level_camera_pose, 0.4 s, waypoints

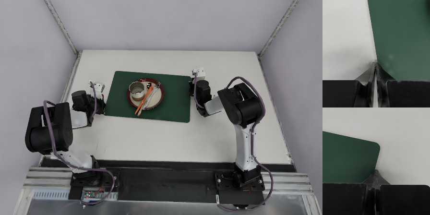R 167 835 614, -14 30 94, 99 0 15, 0. L -305 834 491, 21 55 81, 97 1 -25, 0. Camera 853, 0 87 49, 100 1 0
R542709404486530594599500515000 L424708373521555581597501475000

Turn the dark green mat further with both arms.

R536708410470530590595500532000 L429712362514561578599494487000
